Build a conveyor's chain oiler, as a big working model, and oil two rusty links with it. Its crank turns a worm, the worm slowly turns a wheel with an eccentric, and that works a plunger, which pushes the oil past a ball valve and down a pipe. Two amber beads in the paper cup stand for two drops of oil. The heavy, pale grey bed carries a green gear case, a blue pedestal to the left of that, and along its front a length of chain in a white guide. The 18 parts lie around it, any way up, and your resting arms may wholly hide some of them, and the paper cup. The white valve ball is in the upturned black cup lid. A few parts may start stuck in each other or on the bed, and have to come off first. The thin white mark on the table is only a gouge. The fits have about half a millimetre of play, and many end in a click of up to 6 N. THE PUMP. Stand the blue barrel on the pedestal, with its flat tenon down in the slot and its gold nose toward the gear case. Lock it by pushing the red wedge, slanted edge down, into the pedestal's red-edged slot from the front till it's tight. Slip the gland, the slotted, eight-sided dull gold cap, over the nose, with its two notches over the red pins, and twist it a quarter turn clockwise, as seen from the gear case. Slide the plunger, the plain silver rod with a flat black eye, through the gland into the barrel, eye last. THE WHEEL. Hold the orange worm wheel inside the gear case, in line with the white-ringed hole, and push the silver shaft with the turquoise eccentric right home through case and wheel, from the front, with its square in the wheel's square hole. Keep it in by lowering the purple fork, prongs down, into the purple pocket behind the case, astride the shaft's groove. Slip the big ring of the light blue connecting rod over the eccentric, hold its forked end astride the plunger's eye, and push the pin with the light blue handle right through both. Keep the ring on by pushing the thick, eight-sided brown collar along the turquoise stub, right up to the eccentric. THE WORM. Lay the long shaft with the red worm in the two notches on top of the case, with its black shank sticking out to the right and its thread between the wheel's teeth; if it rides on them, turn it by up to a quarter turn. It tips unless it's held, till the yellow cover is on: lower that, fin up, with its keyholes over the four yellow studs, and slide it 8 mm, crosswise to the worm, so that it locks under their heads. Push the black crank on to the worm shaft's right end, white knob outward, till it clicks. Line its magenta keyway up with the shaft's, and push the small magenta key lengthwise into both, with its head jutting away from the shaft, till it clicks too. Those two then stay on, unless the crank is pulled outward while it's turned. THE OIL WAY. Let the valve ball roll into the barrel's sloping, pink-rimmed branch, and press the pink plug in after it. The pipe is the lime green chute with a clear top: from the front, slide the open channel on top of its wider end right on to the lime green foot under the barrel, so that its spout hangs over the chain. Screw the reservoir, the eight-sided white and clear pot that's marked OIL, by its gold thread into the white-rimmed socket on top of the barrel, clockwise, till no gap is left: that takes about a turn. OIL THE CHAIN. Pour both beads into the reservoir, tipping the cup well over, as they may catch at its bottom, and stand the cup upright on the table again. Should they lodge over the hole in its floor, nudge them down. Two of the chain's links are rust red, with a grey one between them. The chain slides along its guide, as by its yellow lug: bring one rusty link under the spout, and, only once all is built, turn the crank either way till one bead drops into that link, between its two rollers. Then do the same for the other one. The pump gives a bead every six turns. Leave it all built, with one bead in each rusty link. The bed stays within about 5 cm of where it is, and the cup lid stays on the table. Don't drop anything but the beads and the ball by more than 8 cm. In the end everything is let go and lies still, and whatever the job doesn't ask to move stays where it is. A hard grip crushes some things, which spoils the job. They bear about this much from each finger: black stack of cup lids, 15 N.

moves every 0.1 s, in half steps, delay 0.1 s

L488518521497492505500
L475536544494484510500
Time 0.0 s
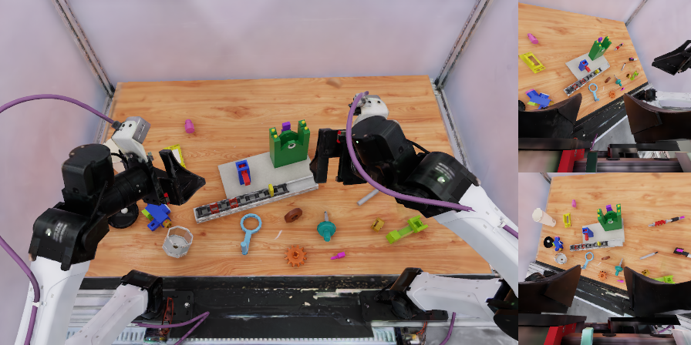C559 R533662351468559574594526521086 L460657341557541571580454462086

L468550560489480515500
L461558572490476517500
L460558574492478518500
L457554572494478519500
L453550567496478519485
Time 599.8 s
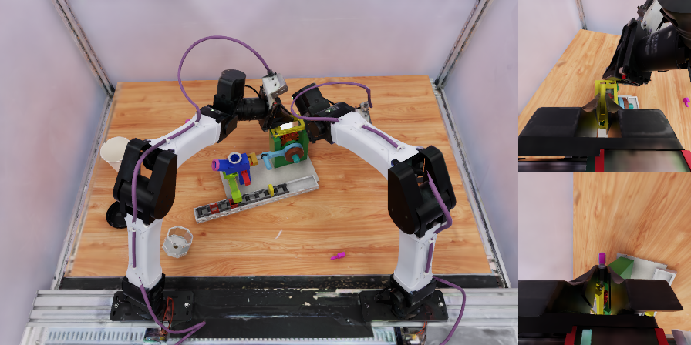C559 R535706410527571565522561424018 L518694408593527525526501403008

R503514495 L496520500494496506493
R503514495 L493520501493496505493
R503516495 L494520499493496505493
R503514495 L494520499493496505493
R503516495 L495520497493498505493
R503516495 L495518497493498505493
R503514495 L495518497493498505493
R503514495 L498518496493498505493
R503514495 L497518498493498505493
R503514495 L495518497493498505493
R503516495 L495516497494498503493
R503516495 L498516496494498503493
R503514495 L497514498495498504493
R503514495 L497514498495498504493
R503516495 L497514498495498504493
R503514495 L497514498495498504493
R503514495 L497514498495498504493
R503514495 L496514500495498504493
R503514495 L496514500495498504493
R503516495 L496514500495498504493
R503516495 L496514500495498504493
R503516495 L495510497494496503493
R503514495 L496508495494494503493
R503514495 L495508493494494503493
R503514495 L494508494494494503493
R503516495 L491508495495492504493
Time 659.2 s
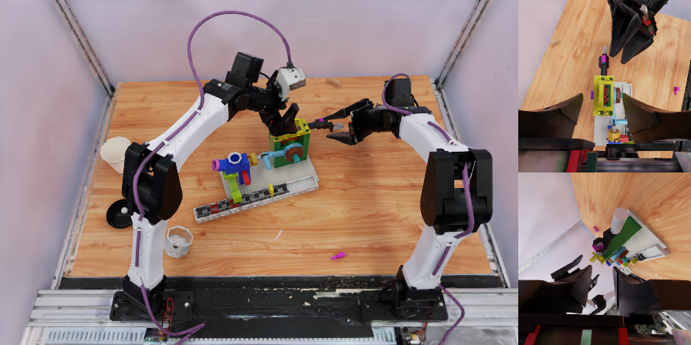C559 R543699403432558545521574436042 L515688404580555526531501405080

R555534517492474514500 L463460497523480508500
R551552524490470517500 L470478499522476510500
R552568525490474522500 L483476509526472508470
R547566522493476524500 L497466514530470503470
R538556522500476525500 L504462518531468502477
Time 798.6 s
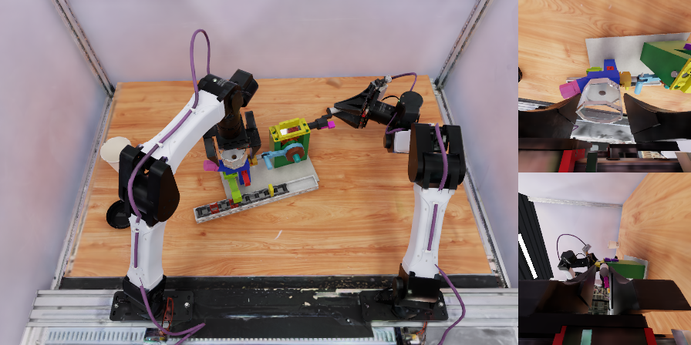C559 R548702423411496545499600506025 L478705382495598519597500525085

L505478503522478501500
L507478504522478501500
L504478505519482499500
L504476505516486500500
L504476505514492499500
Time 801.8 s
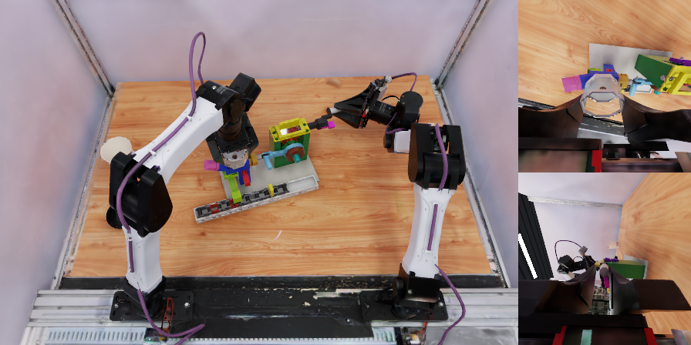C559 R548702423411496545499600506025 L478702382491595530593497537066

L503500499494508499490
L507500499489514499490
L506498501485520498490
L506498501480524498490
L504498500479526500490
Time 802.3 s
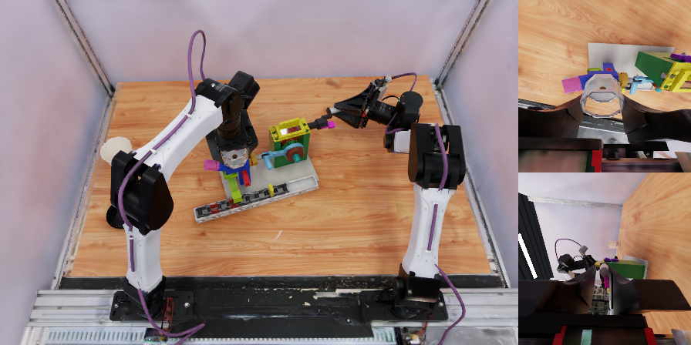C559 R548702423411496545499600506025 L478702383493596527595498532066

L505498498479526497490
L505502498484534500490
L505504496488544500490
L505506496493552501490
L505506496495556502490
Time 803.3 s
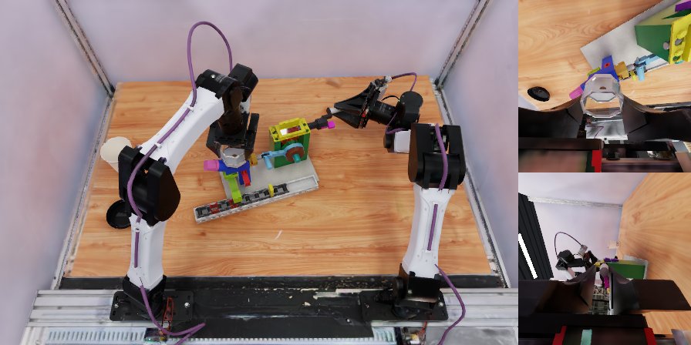C559 R548702423411496545499600506025 L478702383503598518598501482066

L506506497497560501490
L506506497497560501490
L506506497497560501490
L506506497497560501490
L506506497497560501490
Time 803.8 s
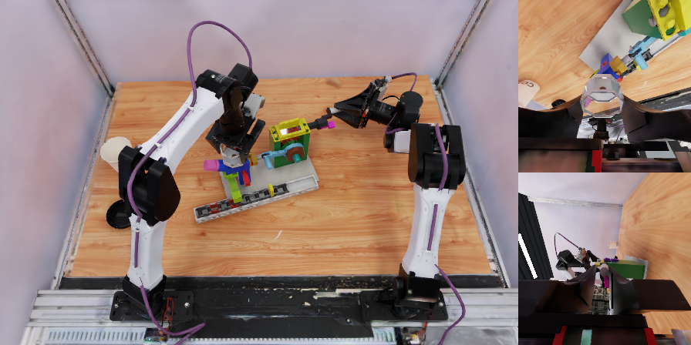C559 R548702423411496545499600506025 L478702383508598516587501451066

L506508497497560501490
L506508497497560501490
L505508496497560501490
L505506496496560500490
L505506496497560501490
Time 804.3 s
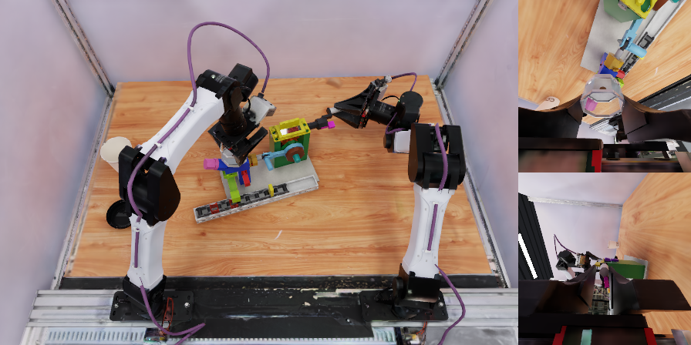C559 R548702423411496545499600506025 L478702383513598513566501425066

L506506494497560501490
L507506495497546501490
L506506494495530502490
L505506496495516502490
L505506496495510502490
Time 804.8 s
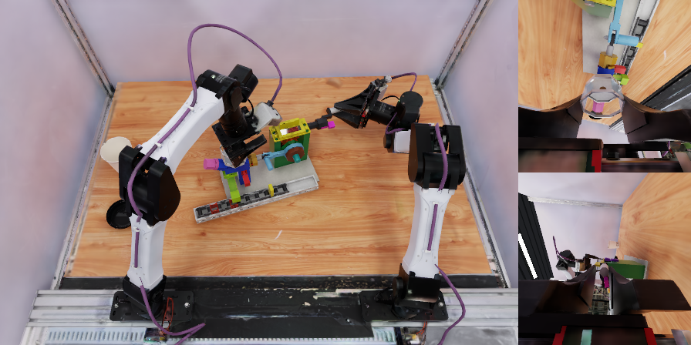C559 R548702423411496545499600506025 L478702383516598509544501410066

L505504496496506500490
L507504495
L505504496
L505504496
L502504497
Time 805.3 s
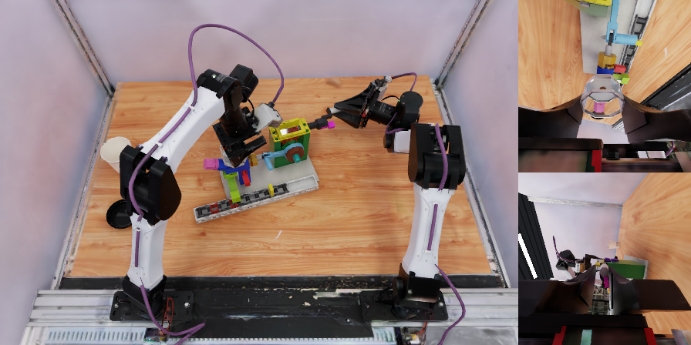C559 R548702423411496545499600506025 L478702383516598508541501409066

L502504497
L502504497
L502504497
L502504497
L502504497
L502504497
L502504497
L502504497
L502504497
L504504498497516501490
L506506497497534501490
L506506497497548501490
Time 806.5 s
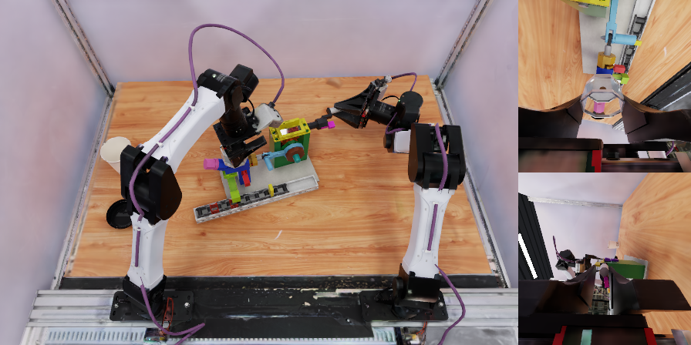C559 R548702423411496545499600506025 L478702383516598507539500408066

L505506498497556501490
L505506498497560501490
L507506499497560501490
L508504498498560499490
L506504497498560499490
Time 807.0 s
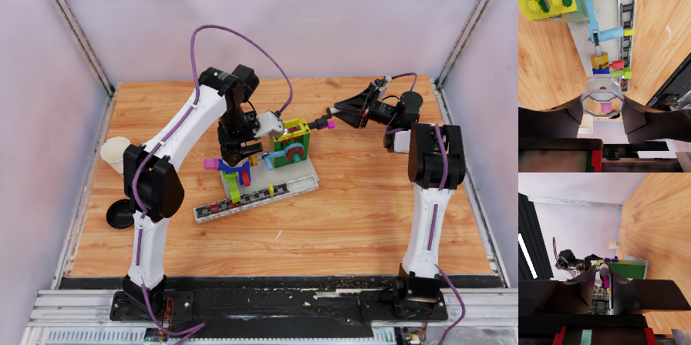C559 R548702423411496545499600506025 L478702383517599501511499401066

L506506497498546499490
L506506497498532499490
L506504497498518499490
L506504497498512499490
L506504497497508501490
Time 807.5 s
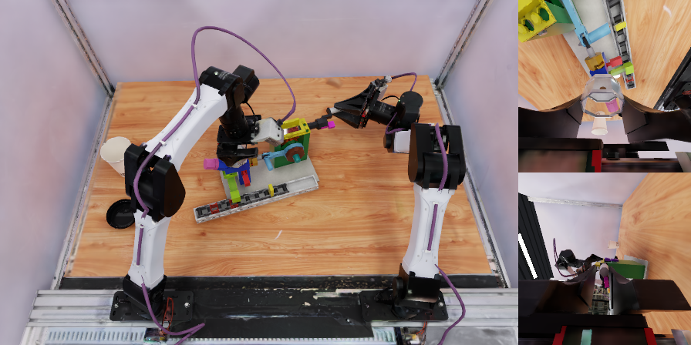C559 R548702423411496545499600506025 L478702383517598497491499400066

L506504497498506499490
L506504497
L506504497
L506506497
L506504497
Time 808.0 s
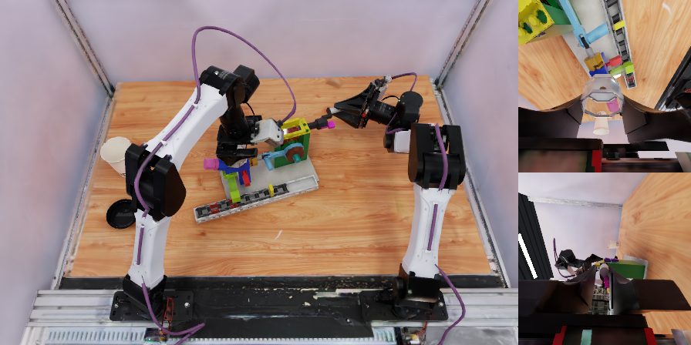C559 R548702423411496545499600506025 L478702384517599497489499401066

L506504497
L506504497
L504504498
L505504498500516500490
L505504498500532500490
L505504498500544500490
L505504498498552499490
L505504498498554499490
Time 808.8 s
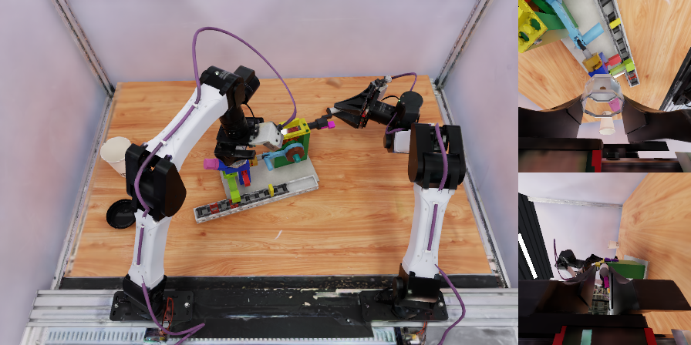C559 R548702423411496545499600506025 L478702383516599495477499403066

L505504498498556499490
L505502498498558499490
L505502498497558501490
L505502498497544501490
L505504498497530501490
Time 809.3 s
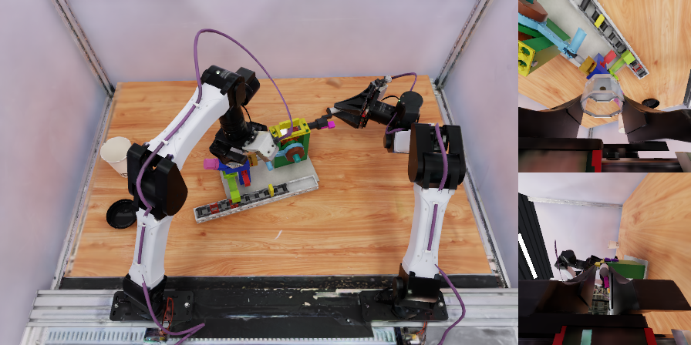C559 R548702423411496545499600506025 L478702384514599490448498414066

L505504498498518499490
L507502499498510499490
L507504499498508499490
L507502499
L507504499
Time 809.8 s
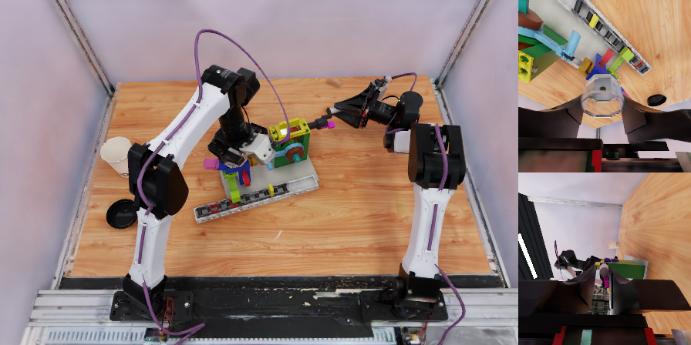C559 R548702423411496545499600506025 L477702384513599489441498419066

L507504499
L507502499
L507504499
L507504499
L507502499
L507502499
L508504498498512499490
L510506494499522497490
L507506495499534497490
L507506495498542499490
L507506495498550499490
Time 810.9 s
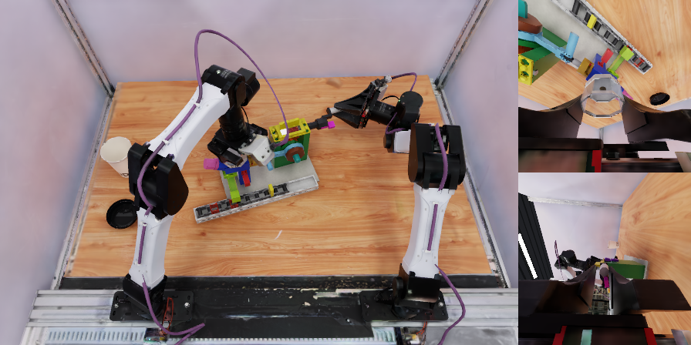C559 R548702423411496545499600506025 L477702384512599488438498422066

L507506495498558499490
L508506498499554497490
L508506498498550499490
L508506498498546499490
L508506498498544499490
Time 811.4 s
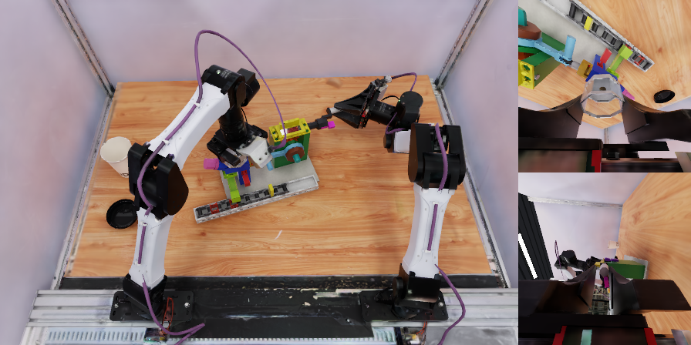C559 R548702423411496545499600506025 L478702383512599487433498426066

L508506498500544500490
L508506498501542498490
L508506498501542498490
L508506498500542500490
L508506498500542500490
L508506498500542500490
L508506498501542498490
L508506498501542498490
L508506498500542500490
L508504498498524499490
L505502498498508499490
L505502498498502499520
L505502498498498499520
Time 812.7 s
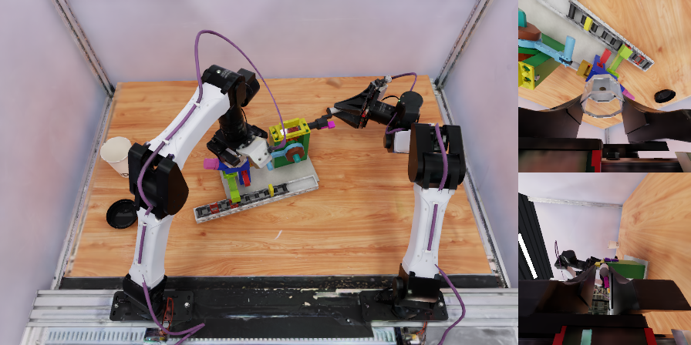C559 R548702423411496545499600506025 L478702383512598487432498427066

L505502498498500499519
L495490504
L481474510510494503500
L475470511511494504500
L474470513511494504500
